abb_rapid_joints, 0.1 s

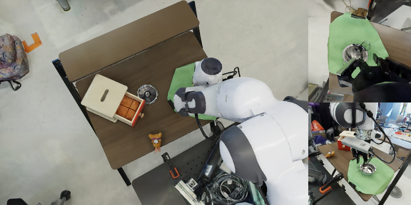R joints 0 34 -8 -128 13 162 -34, 520 -91 46, 0 -1 -100, -25 97 0, 43. Camera 279 238 1197, 25 -13 -96, -45 -89 0
MoveAbsJ [-0.2,34.0,-8.0,-128.4,13.0,162.1,-33.6], vmax, fine, tool0;
g_MoveTo 43.2;

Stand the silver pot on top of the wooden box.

MoveAbsJ [-0.8,35.5,-7.5,-127.5,13.2,162.9,-34.0], vmax, fine, tool0;
g_MoveTo 44.1;
